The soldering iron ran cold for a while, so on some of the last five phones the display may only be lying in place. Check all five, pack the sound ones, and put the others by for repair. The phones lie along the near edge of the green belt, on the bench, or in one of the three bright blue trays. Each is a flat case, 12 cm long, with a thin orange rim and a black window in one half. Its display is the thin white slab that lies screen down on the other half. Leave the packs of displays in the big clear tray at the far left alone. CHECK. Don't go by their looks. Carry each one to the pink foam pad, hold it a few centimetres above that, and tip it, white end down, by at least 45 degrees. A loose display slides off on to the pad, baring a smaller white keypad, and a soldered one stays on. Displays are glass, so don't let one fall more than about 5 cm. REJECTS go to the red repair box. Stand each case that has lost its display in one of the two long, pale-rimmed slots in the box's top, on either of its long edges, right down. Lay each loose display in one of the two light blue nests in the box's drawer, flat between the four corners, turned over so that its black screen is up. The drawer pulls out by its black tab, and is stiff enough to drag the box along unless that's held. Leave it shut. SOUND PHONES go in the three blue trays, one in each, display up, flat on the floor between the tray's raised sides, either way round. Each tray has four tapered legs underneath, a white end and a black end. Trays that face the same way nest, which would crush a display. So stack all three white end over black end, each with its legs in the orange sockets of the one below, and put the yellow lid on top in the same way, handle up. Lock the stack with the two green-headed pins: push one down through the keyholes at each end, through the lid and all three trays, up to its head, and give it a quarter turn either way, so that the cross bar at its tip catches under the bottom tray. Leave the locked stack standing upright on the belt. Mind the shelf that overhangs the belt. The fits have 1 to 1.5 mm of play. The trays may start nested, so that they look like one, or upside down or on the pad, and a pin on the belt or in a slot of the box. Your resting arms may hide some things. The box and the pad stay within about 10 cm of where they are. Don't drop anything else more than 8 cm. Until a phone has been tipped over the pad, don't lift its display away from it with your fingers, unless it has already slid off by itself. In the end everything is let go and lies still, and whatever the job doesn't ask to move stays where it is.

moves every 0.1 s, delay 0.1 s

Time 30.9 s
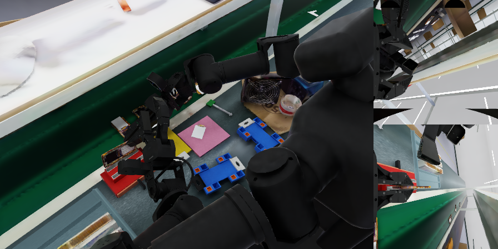C550 R451689387436538433432512572008e578641434 L472651397479476595555417492072e472630273

R500508500
R501508500
R500508500
R500506500
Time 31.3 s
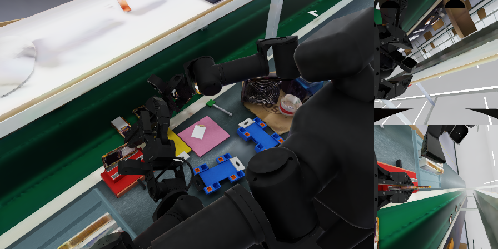C550 R451692387436538433432512572008e577642433 L472651397479476595555417492072e472630273

R499504501
R498503502
R501504500505501504493
R503505498509502508493
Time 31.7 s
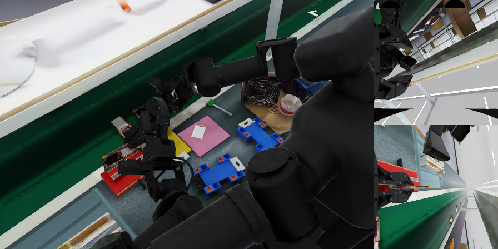C550 R450693388435538434432510573008e577642432 L472651397479476595555417492072e472630273

R506506497507501506493
R506506500503501502493
R505505503
R505505504
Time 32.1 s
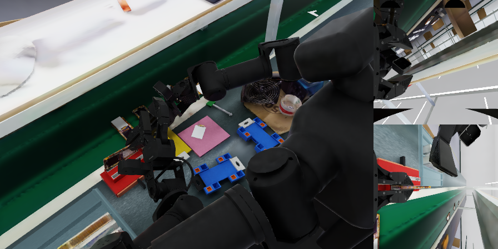C550 R452694387432539438433500574008e580643434 L472651397479476595555417492072e472630273

R502506501505500495493
R499506498508500491493
R496501496508499492493
R497501497504499496493
